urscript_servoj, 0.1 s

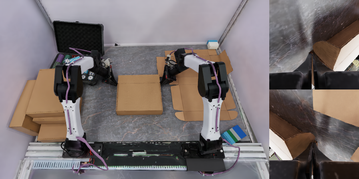R joints 9 132 96 -46 -39 12, 400 -127 25, 1 64 -77, 0 -77 -64, 0. L joints -5 130 93 -46 39 -10, 400 160 28, 4 -64 -76, 4 -76 64, 0. Camera -110 12 852, 49 3 -87, 1 -100 -3
servoj([0.1501, 2.2993, 1.6678, -0.7978, -0.6782, 0.2145]) # right
rq_move(255) # right
servoj([-0.0834, 2.2644, 1.6244, -0.8106, 0.6853, -0.1747]) # left
rq_move(255) # left

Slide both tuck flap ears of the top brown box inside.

servoj([0.1519, 2.2989, 1.6671, -0.7914, -0.6781, 0.2092]) # right
servoj([-0.0834, 2.2641, 1.6244, -0.8106, 0.6861, -0.1747]) # left
